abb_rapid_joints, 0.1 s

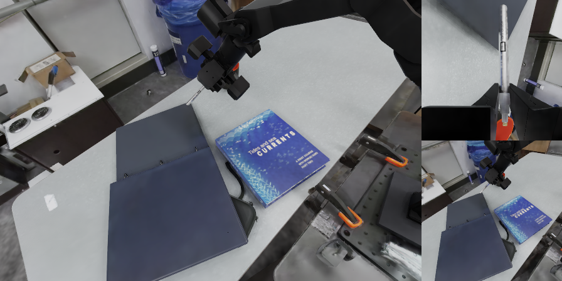R joints -5 128 106 -32 -2 -94, 573 -41 143, 60 -1 -80, 80 1 60, 7. Camera 228 323 516, 45 -40 -80, -79 -60 -14
MoveAbsJ [-4.6,127.6,106.3,-32.1,-2.0,-94.2], vmax, fine, tool0;
g_MoveTo 7.4;

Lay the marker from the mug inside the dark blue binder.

MoveAbsJ [-4.0,128.0,106.7,-32.9,-4.0,-90.7], vmax, fine, tool0;
g_MoveTo 1.0;
